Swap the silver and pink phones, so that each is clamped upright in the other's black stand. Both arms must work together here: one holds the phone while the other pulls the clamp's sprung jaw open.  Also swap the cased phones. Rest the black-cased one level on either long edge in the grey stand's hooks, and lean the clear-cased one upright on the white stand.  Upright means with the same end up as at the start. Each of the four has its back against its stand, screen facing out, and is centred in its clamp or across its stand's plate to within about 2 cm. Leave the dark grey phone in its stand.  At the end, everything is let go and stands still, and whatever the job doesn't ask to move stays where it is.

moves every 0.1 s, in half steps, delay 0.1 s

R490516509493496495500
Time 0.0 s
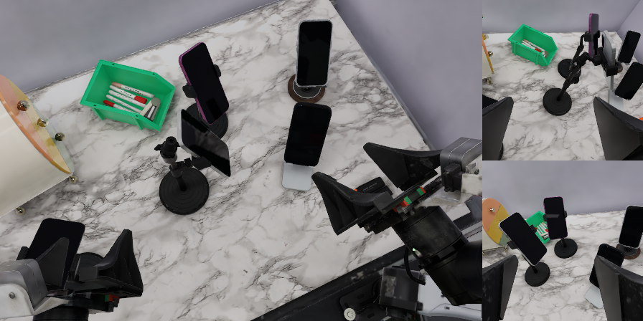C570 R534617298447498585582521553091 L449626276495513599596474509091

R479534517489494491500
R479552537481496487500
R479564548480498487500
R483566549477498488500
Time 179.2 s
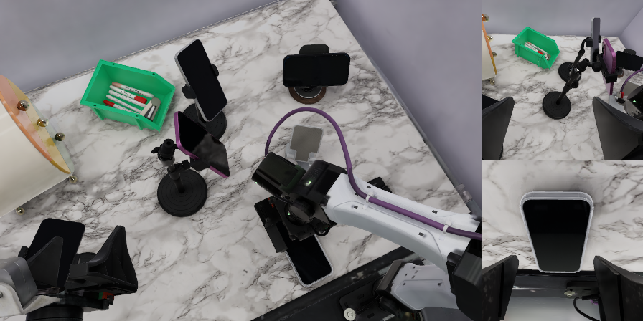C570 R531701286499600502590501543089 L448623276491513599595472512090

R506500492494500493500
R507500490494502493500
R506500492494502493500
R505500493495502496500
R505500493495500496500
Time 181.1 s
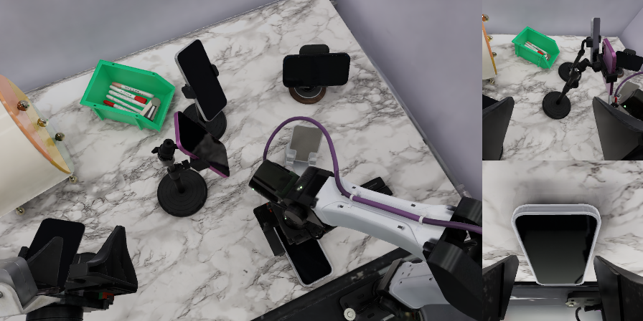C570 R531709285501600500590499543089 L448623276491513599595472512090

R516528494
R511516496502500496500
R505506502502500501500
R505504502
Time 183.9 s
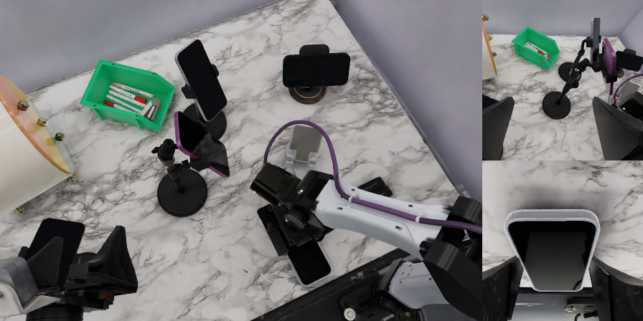C570 R532711285501600501590499543076 L448623276491513599595472512090

R500402511509506500490
R492402527525514509490
R495416537535518511490
R499430548541522511490
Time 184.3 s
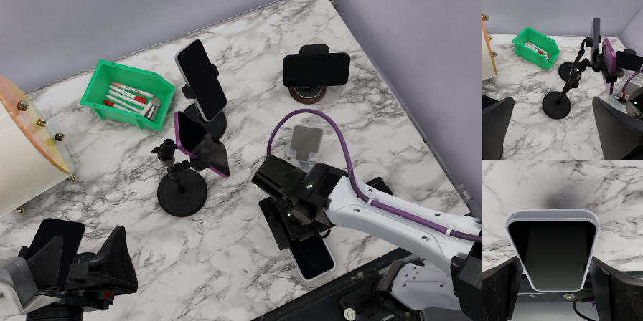C570 R532700288500600509591497540076 L448623276491513599595472512090

R497434562545524513490
R494432578548526515490
R494424589554528517490
R491412601557528521490
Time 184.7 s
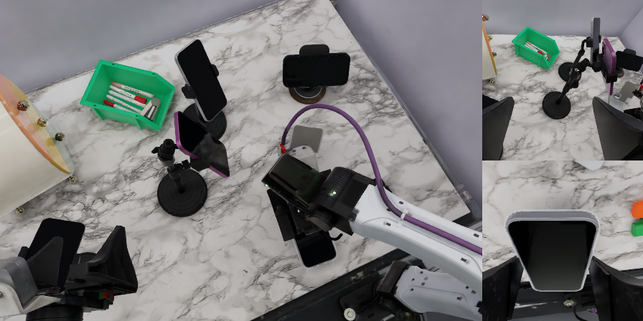C570 R534693294499596527595492531076 L448623276491513599595472512090

R491404610561528525490
R491394614563528526490
R493390615563528526490
R492384617565528526490
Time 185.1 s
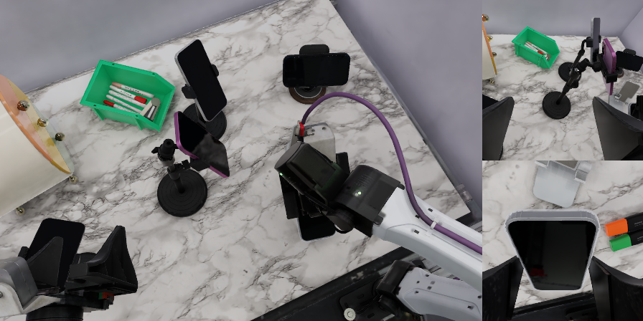C570 R536683306498586551598493516076 L448623276491513599595472512090

R491382619565530526490
R497390617566532525490
R499394616566532523490
R501400607568534524490
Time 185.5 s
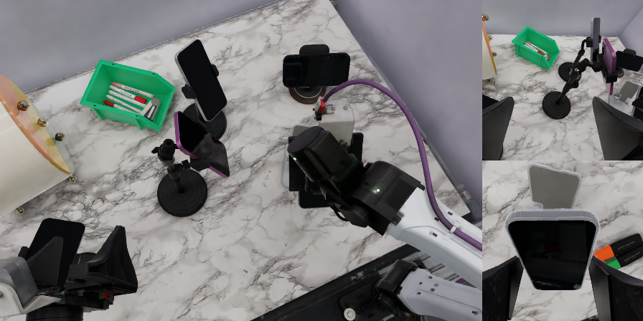C570 R537675319501572570600496502076 L448623276491513599595472512090

R501404601568536524490
R496418583567534525490
R495432570565534526490
R493466556550526520490
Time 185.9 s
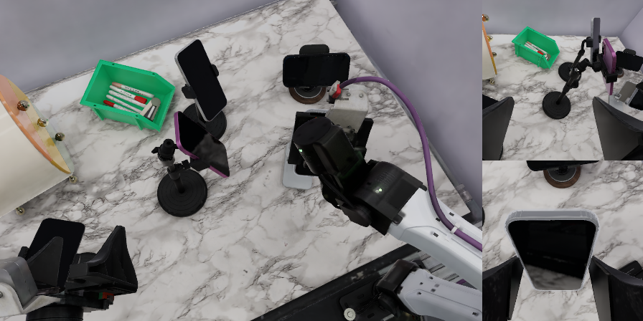C570 R538669329507555583600502490076 L448623276491513599595472512090

R492484547537518516490
R489496539525512513490
R488492532519508511490
R488496527516506509490
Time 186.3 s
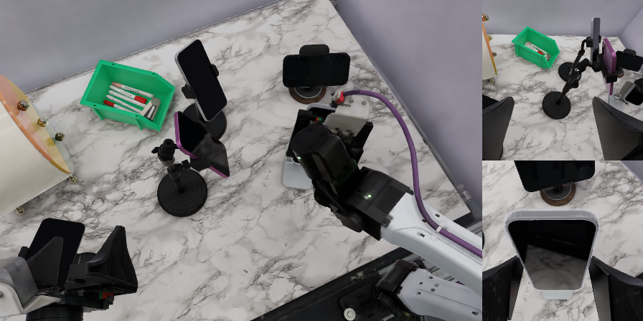C570 R538671332512546588599505484076 L448623276491513599595472512090

R489494526513504510490
R491496525511504509490
R492498523510502507490
R492498523508502506490
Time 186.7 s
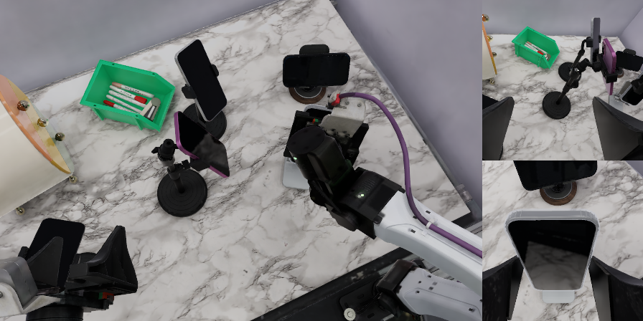C570 R538675333513545588598505483076 L448623276491513599595472512090

R490498522508502506490
R488498521507502505490
R488492517507500505490
R489486510505500504490
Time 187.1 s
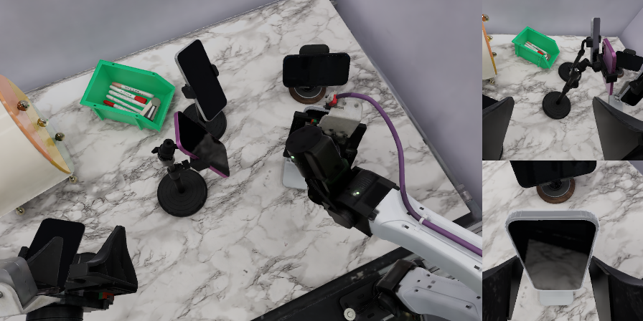C570 R538677334514547587598503483076 L448623276491513599595472512090

R489482510506500507490
R489480510506500507490
R488480512508500508490
R488478512508500508490
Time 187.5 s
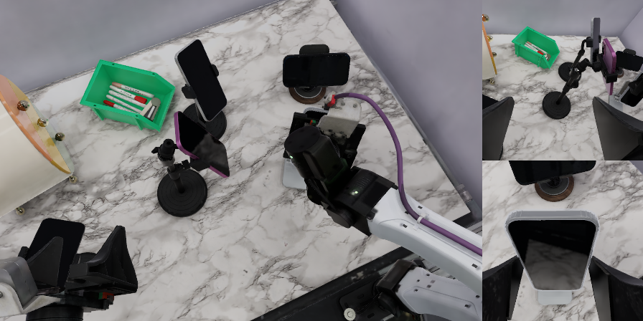C570 R538678334514547587598502483076 L448623276491513599595472512090

R487478514509500509490
R487478514509500509490
R487478514508500508490
R488478512508500508490
R489482510506500507490
R491484509507500505490
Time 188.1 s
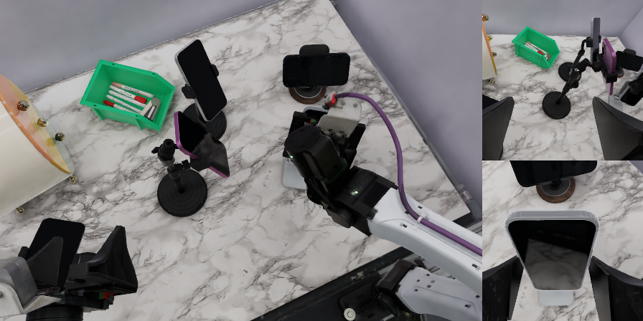C570 R538677334514546588598504483076 L448623276491513599595472512090

R492484508505500504490
R495488507
R497492503
hold
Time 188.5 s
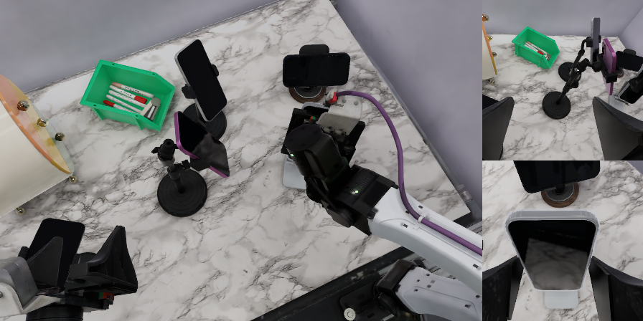C570 R537675335512544589598507483076 L448623276491513599595472512090

R503504499
R503504499
R503504499
R501504498
R503504499
R503504499
hold
R503502499
R501502498
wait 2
R499508508497500497490
R497512516495502496490
R497510516495502496490
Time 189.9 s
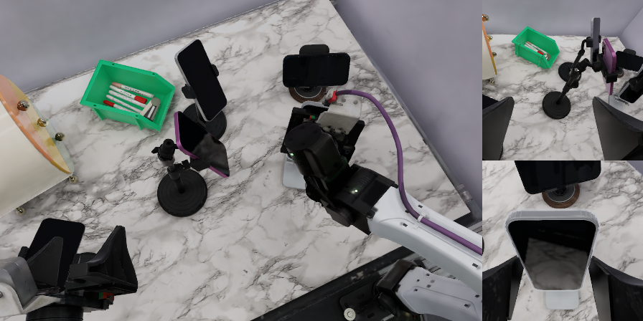C570 R537676336513545588598505483076 L448623276491513599595472512090

R495508515495502498490
R495506511496500498490
R494508508495500498490
R495514502495498496490
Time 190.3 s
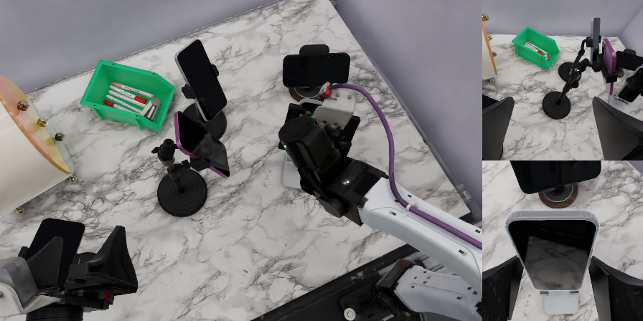C570 R536678338516547587598502481076 L448623276491513599595472512090

R493516497495498496490
R492520494493496495490
R492518492495496498490
R499512493
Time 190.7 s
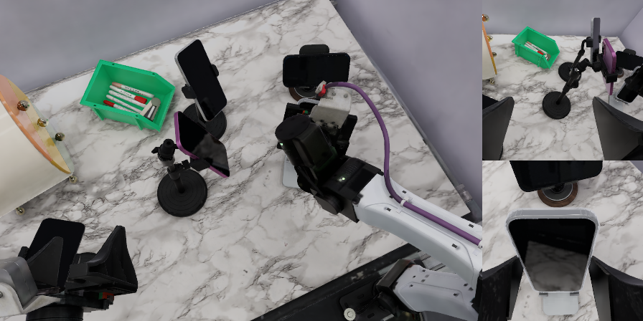C570 R536679339516548586598501481076 L448623276491513599595472512090

R501508492
R501506492
R500508491
R500508491
R500508491
R500506491
R500506491
R501506492
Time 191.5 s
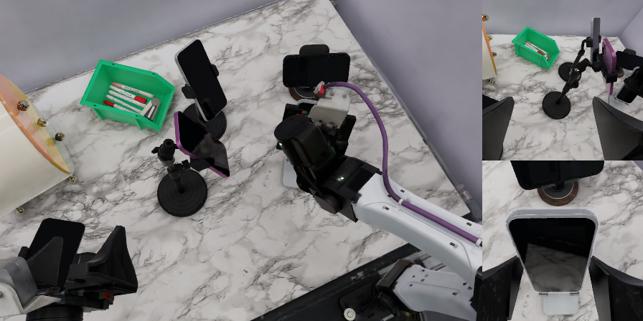C570 R536680339516548586598501482076 L448623276491513599595472512090

R503506493
R505506493
R504504495
R502502496
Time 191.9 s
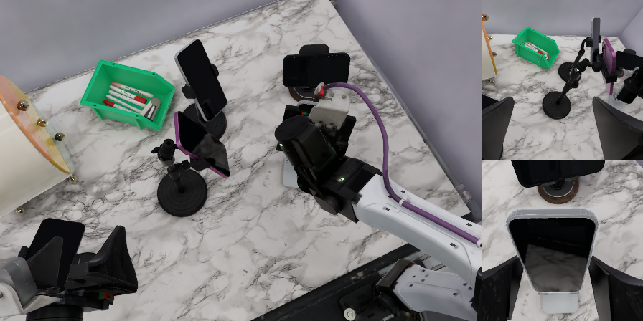C570 R536680338515549586598501482076 L448623276491513599595472512090

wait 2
R502508495497500497490
R504516491493498495490
R503514493493498495514
R502512495495498496514
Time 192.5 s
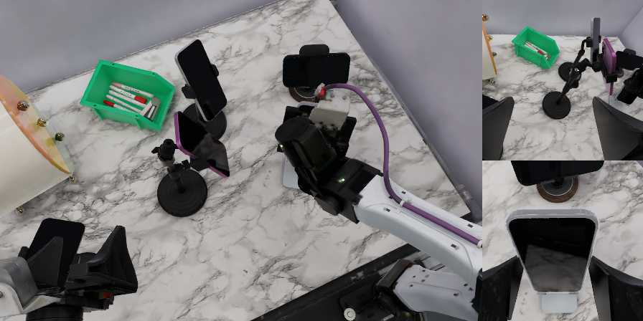C570 R536680338515549586598500482076 L448623276491513599595472512090

R502510495495498496514
R502512495
R502512495
R502514495495498498500
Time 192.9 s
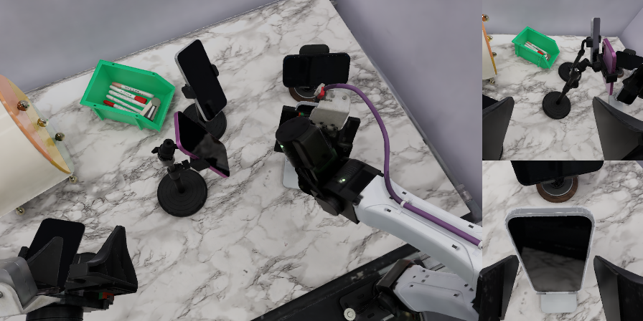C570 R536680338515549586598500483089 L448623276491513599595472512090

R502512495
R503532493490500493500
R507548494484502486500
R503522477488504488500
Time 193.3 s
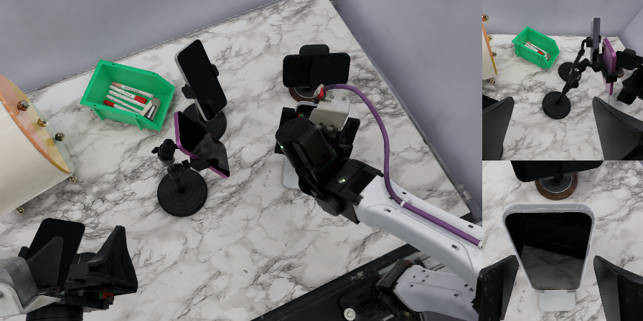C570 R537682337516551585599497483089 L448623276491513599595472512090

R497492462492504492500
R492454459
R495428472507506503500
R500416491511510505500
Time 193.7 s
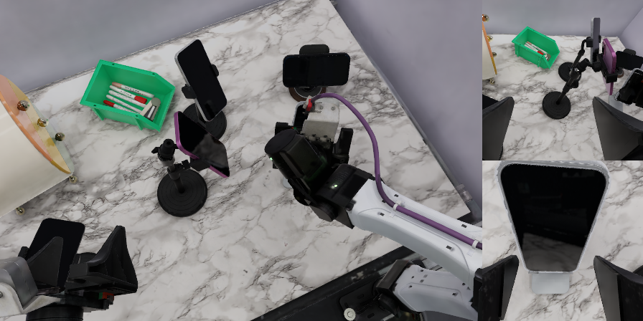C570 R535684330516556581599491487089 L448623276491513599595472512090

R503420499511510505500
R503436503509510504500
R502444505509508504500
R501458512511508505500
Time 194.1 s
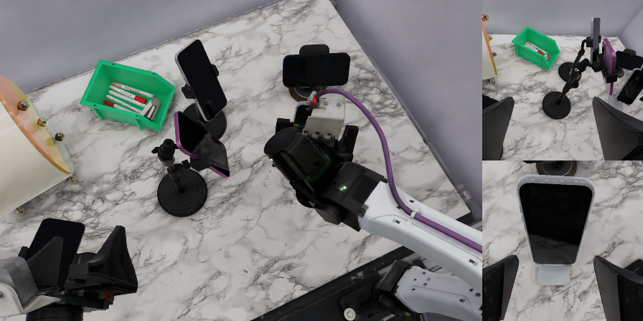C570 R535676328515555582599493487089 L448623276491513599595472512090

R499466517513510506500
R498470519513510506500
R498470519512508507500
R496472518512508507500
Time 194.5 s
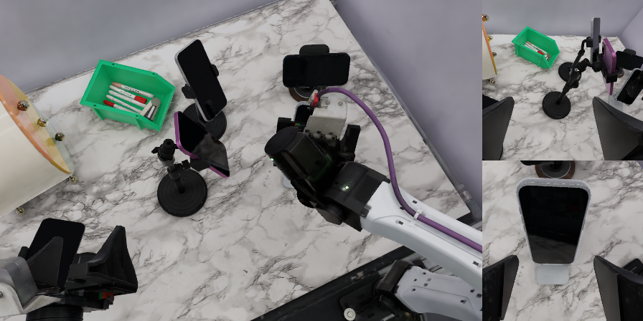C570 R535675328516555582599492486089 L448623276491513599595472512090

R496472518512508507500
R496472518512508507500
R496472518512508507500
R495472515510508507500
R494476513508506506500
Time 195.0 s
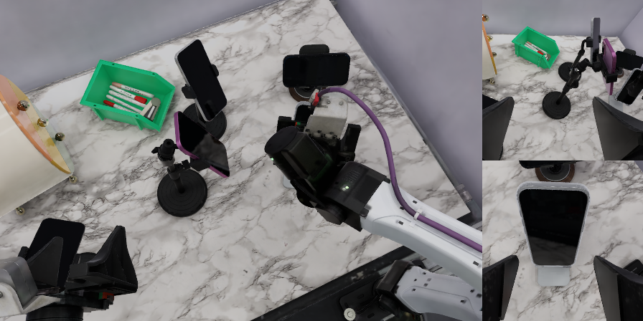C570 R535674329516553583599493485089 L448623276491513599595472512090

R496484509507504505500
R500496504
R500504500
R501506498
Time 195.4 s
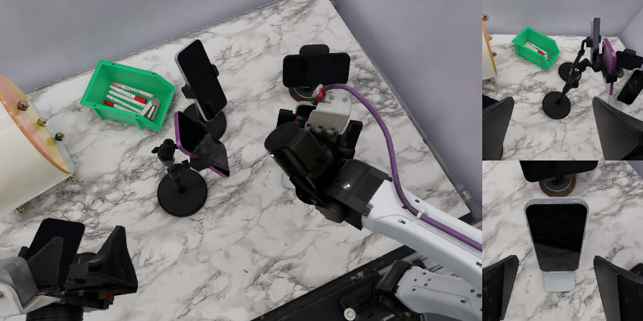C570 R534671331516550585598497482089 L448623276491513599595472512090

R502506496
R502506496
R502506496
R501506498
R503506499
R501506498
R501506498
R500506496
R501506498
R501506498
R503506499
R501506498
R501506498
R501506498
R501506498
R499504497
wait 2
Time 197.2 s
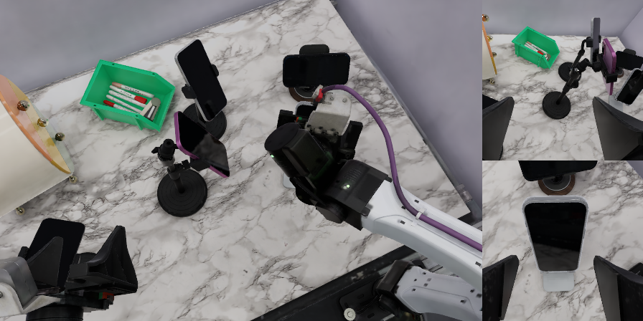C570 R534672331517551585598497482089 L448623276491513599595472512090

hold
hold
hold
hold
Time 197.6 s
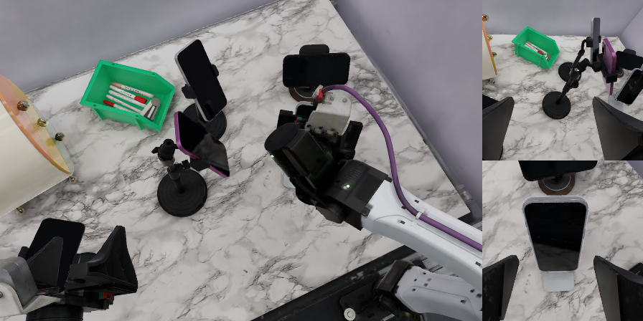C570 R534672331517551585598497482089 L448623276491513599595472512090

hold
hold
hold
hold
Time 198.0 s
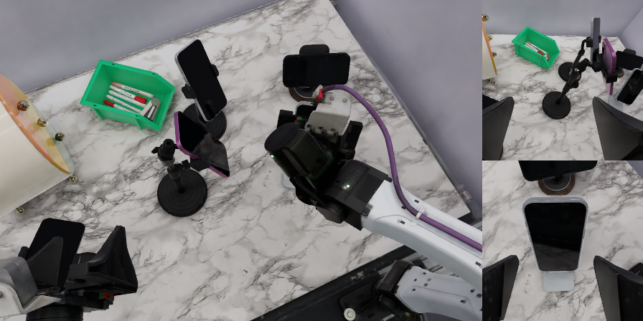C570 R534672331517551585598497482089 L448623276491513599595472512090

done
